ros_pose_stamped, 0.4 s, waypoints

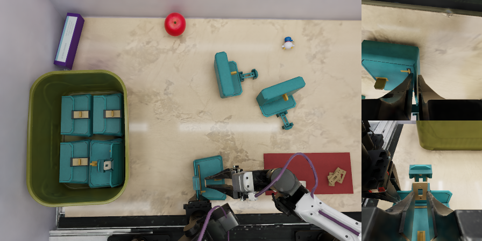R 211 88 128, -7 99 -12, 100 6 -1, 20. L 152 116 65, 7 -9 -99, -7 99 -9, 3. Camera 307 199 870, 12 -4 -99, -1 -100 4
right_pose: {position: {x: 0.2105, y: 0.0884, z: 0.1283}, orientation: {x: -0.513, y: -0.543, z: -0.452, w: 0.488}}
right_gripper: {position: 0.0198}
left_pose: {position: {x: 0.1522, y: 0.1164, z: 0.0653}, orientation: {x: -0.038, y: 0.998, z: -0.044, w: 0.036}}
left_gripper: {position: 0.0029}

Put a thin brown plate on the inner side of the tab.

right_pose: {position: {x: 0.2102, y: 0.1031, z: 0.1227}, orientation: {x: -0.517, y: -0.541, z: -0.451, w: 0.487}}
right_gripper: {position: 0.0000}
left_pose: {position: {x: 0.1522, y: 0.1163, z: 0.0654}, orientation: {x: -0.038, y: 0.998, z: -0.045, w: 0.036}}
left_gripper: {position: 0.0000}
